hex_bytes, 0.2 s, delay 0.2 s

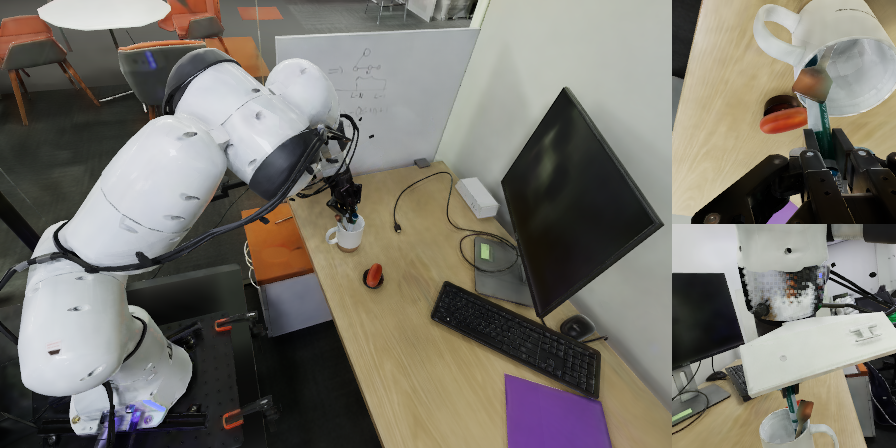R 104 727 698, 36 87 -33, 67 0 74, 18. Camera 892, 6 74 68, 100 -8 0

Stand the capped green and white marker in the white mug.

80580180B800800800FEA
